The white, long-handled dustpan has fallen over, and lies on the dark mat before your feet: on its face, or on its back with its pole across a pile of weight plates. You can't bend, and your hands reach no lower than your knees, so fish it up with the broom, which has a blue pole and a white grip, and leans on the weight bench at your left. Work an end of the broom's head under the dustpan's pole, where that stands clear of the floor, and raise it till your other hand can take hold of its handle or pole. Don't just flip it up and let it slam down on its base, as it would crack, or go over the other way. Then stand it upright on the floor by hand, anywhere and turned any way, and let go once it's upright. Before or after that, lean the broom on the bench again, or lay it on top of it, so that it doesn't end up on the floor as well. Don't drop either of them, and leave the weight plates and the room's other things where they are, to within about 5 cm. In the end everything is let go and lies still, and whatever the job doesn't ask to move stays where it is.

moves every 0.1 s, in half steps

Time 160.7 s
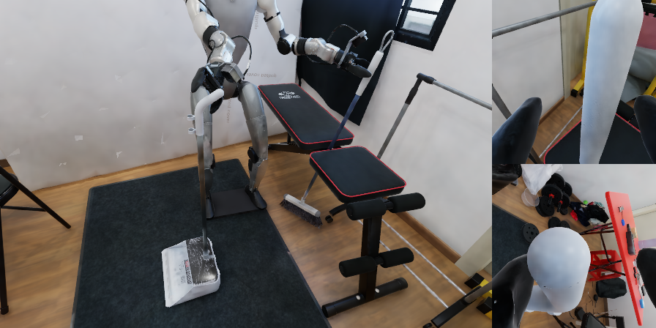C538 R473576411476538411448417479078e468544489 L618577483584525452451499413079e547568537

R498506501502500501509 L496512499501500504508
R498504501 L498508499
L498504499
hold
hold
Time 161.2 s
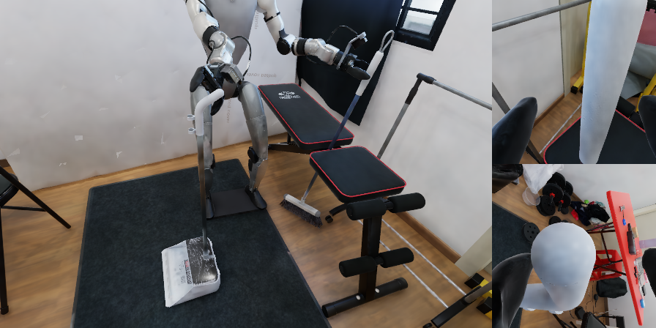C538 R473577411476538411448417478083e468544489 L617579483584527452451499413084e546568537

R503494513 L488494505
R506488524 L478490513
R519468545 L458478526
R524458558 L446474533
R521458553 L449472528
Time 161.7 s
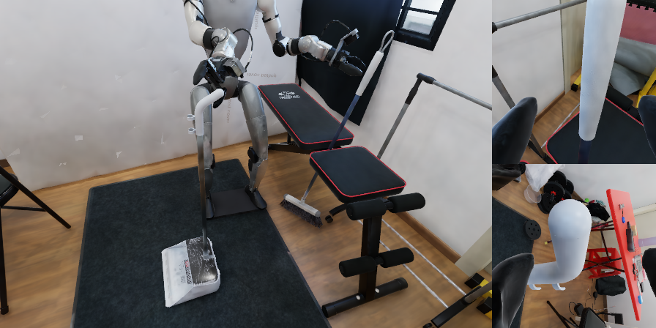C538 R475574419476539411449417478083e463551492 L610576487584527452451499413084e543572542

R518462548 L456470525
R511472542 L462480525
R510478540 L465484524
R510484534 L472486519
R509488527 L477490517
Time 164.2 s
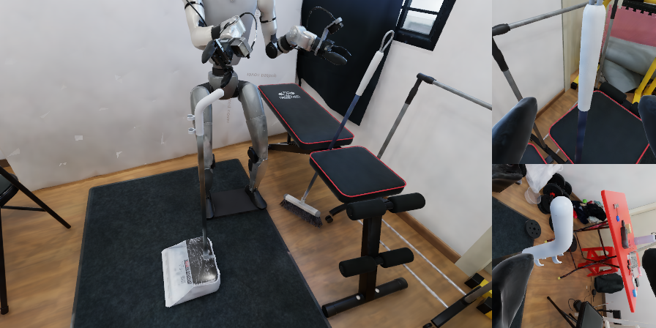C538 R479565432476538411448417479083e464556497 L597570494584526452451498413084e536575548

hold
hold
hold
hold
hold
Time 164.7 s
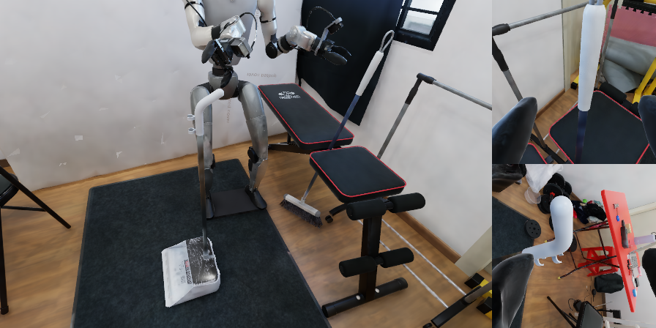C538 R479565432476538411448417479083e464556497 L597570494584526452451498413084e536575548

hold
hold
hold
hold
hold
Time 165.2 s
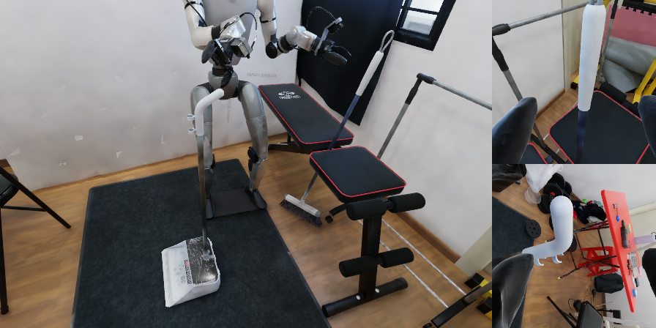C538 R479565432476538411448417479083e464556497 L597570494584526452451498413084e536575548

done
